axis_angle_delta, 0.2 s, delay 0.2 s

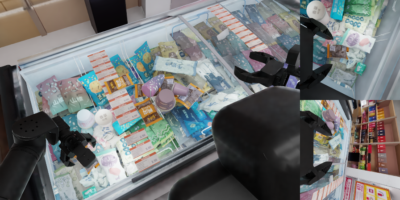R 373 -329 171, 93 26 -26, 27 -96 0, 94. L 391 336 -86, -4 -1 -100, -35 94 1, 90. Camera 55 204 757, 46 -23 -86, -45 -89 0

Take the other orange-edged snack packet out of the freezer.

left position: 0.0 0.1 -2.6; rotation: 0.05 0.17 0.98 0.3; gripper: 8.3
